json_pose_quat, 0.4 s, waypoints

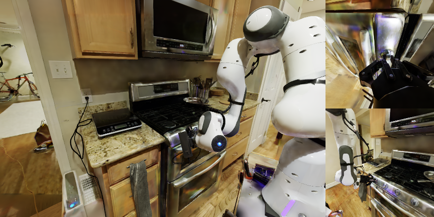R 483 -171 3, 70 -58 -42, 41 -15 90, 21. Camera 151 541 450, 56 -76 -32, -80 -60 1
{"arm": {"position": [0.483, -0.171, 0.003], "rotation": [0.503, 0.734, 0.414, 0.193], "gripper": 0.021}}

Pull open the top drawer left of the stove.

{"arm": {"position": [0.459, -0.154, 0.017], "rotation": [0.504, 0.726, 0.421, 0.202], "gripper": 0.041}}
